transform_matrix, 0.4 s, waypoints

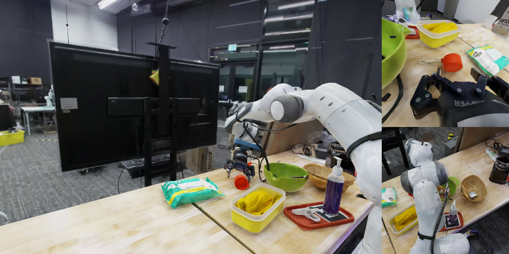R 515 -79 29, -53 68 -50, 68 69 23, 89. Camera -20 613 429, 79 -59 -18, -60 -80 3
matrix: -0.507 0.681 -0.528 0.515 0.220 0.695 0.685 -0.079 0.833 0.231 -0.502 0.029; gripper: 0.089

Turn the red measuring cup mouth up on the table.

matrix: -0.740 0.591 -0.321 0.503 0.516 0.805 0.294 -0.075 0.432 0.052 -0.900 0.057
